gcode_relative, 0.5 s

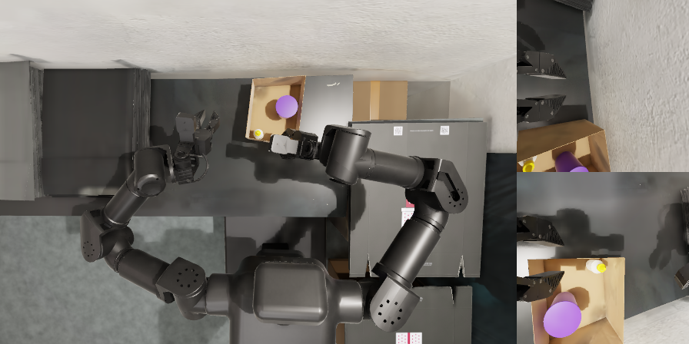R 397 -17 171, 6 34 -94, 99 -17 0, 43. L 489 237 202, 61 -7 -79, -12 -99 0, 28. Camera 374 39 1149, -8 3 -100, 0 -100 -3

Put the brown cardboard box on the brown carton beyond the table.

T1 G91 G1 X4.4 Y21.5 Z-41.6 A-0.1 B-0.1 C-0.1 S42.0
T2 G91 G1 X0.0 Y0.0 Z0.0 A0.0 B0.0 C0.0 S30.1
